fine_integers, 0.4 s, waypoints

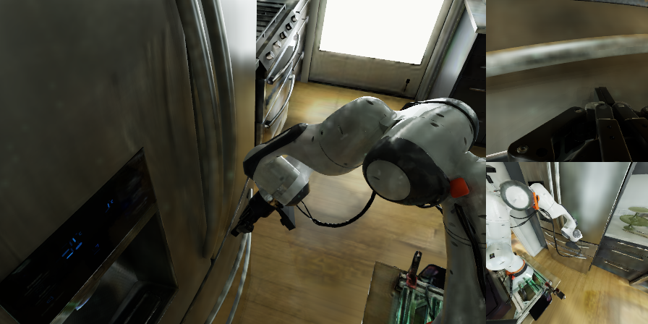R 576 -142 173, 47 42 -78, -33 90 29, 0. Camera 272 430 1066, 32 -66 -68, -90 -44 0
57621,-14192,17342,-3254,25147,5143,0

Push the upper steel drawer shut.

60466,-13968,17230,-3432,25115,5116,0
